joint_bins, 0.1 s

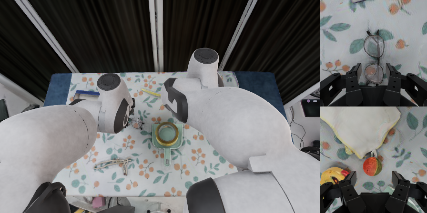R joints 24 23 -14 -121 10 143 14, 567 -150 87, -1 1 -100, -84 -55 0, 66. L joints -34 20 19 -135 -14 153 -122, 493 126 55, 0 0 -100, 96 -29 0, 46. Camera 215 -59 876, 38 5 -92, 5 -100 -4

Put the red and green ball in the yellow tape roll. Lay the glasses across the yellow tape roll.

128 130 128 128 128 130 128 199 128 128 128 128 128 128 128 137
